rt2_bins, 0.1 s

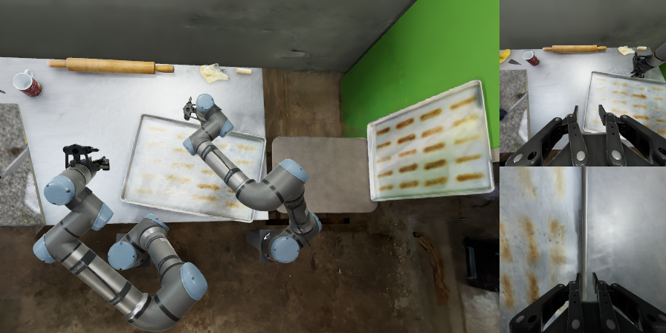R 623 9 65, 0 0 -100, 98 -18 0, 29. L 372 404 418, 45 -2 -89, 0 -100 2, 46. Camera 158 5 1632, 15 -14 -98, -2 -99 14

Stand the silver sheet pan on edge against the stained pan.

0 128 128 125 128 128 128 122 128 128 128 128 128 128 121
